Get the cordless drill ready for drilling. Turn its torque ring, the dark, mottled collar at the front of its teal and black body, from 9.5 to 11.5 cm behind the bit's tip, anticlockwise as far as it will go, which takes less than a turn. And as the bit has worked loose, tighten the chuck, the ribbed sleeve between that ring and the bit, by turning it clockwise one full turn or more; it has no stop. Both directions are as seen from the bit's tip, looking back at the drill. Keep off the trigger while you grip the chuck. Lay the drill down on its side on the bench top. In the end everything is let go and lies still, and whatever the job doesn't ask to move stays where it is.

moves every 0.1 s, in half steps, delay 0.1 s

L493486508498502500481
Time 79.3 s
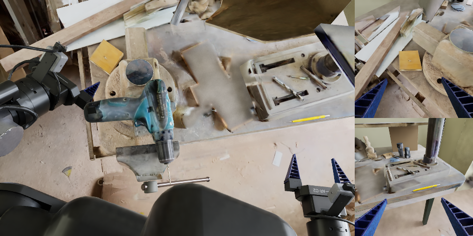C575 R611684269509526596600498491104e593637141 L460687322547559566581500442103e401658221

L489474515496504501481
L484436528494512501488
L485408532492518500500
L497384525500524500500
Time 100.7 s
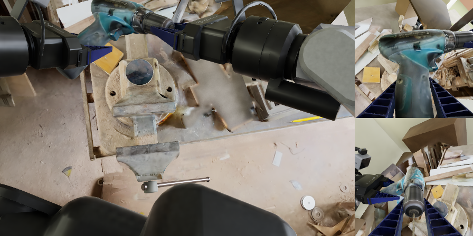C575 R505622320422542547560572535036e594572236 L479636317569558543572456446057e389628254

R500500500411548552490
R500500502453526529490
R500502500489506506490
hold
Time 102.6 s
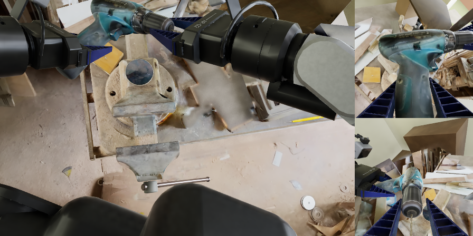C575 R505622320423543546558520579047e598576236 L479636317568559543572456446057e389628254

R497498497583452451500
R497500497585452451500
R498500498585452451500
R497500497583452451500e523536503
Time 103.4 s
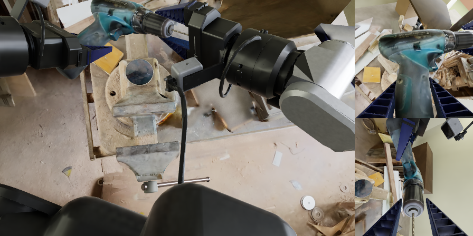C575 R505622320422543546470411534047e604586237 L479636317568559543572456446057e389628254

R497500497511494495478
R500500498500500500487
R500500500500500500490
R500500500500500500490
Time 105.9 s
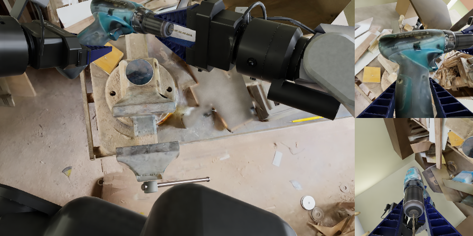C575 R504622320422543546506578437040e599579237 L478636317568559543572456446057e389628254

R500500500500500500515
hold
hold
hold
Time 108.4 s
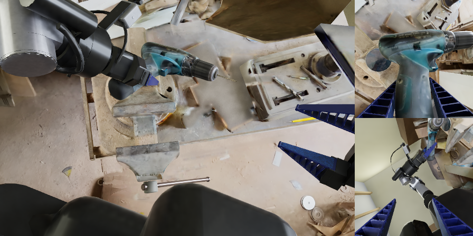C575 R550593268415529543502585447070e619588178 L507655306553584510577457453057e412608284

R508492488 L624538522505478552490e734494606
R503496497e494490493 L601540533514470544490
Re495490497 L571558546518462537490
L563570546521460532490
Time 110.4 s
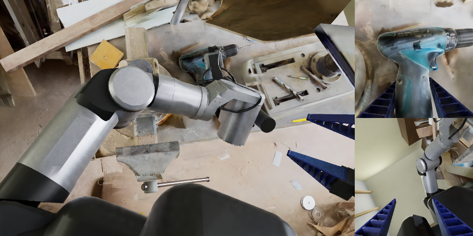C575 R551592266415529543502585447070e618588176 L544711328489580560597496523057e490631287

L485504505
L485504505
L485504505
L485504505
L486504503
L488502503
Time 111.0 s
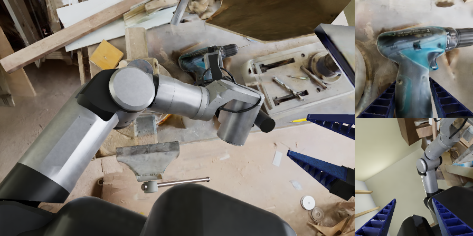C575 R551592266415529543502585447070e618588176 L543712329488579560597496523057e490632287

L490502502
L494500501
hold
hold
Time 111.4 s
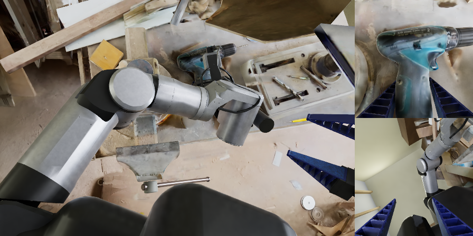C575 R551592266415529543502585447070e618588176 L542712329487579560597497524057e490632287

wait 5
L500502500
L500506500
L500508500
L502508500
L502506500500500500519
L502506500500500500519
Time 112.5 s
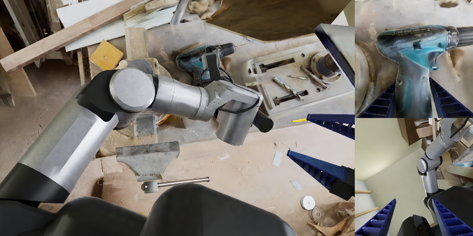C575 R551592266415529543502585447070e618588176 L542712329487579560597498525058e490632287

L502504498500502500516
L507502494
L507502494
L505502497
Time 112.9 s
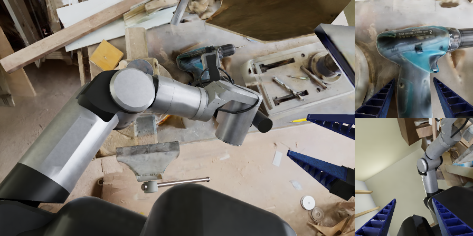C575 R551592266415529543502585447070e618588176 L542713329487578561597498524073e490632287

L503502497
L502490491
L505478485
L509454476
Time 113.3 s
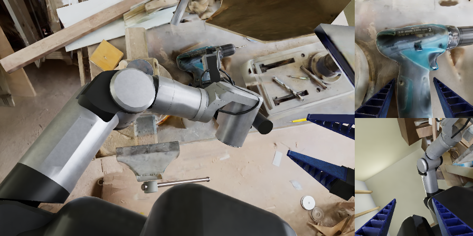C575 R551592266415529543502585447070e618588176 L542711328487578561597498524073e490631287

L510440469
L513426464
L512418461
L510434471
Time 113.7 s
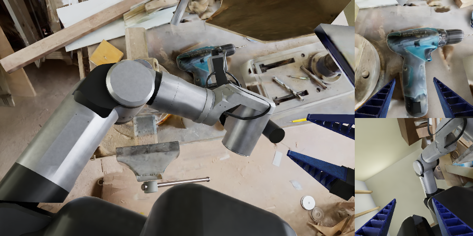C575 R551592266415529543502585447070e618588176 L543698321486579560597498524073e491625288

L508456482e509454502
L502482491e506466501
L503488503
hold
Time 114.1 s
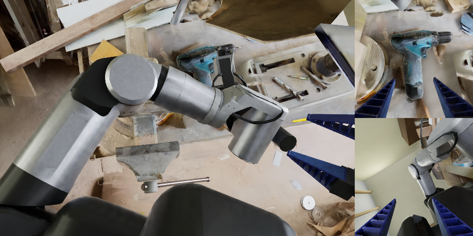C575 R551592266415529543502585447070e618588176 L545693318487579560597498524073e492619289

hold
hold
hold
hold
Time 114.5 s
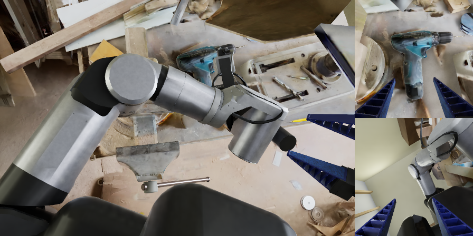C575 R551592266415529543502585447070e618588176 L545692318487579560597498524073e492619289

hold
hold
hold
hold
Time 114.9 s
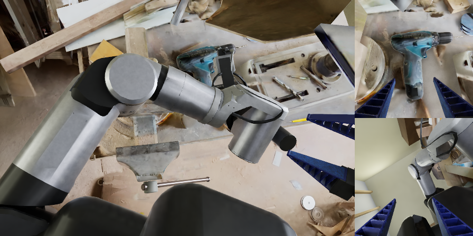C575 R551592266415529543502585447070e618588176 L545692318487579560597498524073e492619289

hold
hold
hold
hold
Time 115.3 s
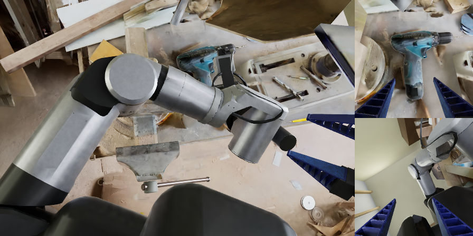C575 R551592266415529543502585447070e618588176 L545692318487579560597498524073e492619289

done
